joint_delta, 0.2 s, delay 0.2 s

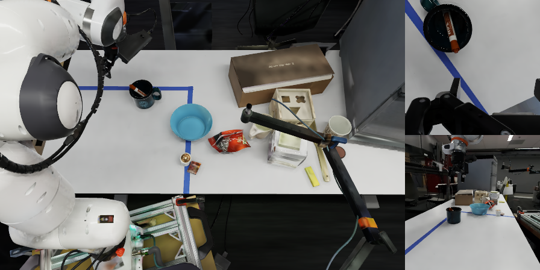R joints -17 7 -1 -120 14 125 -71, 544 -134 266, 4 20 -98, -70 70 11, 89. Camera -167 -259 1012, 43 -13 -89, -28 -96 0

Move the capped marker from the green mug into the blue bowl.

R421584534491553624294500
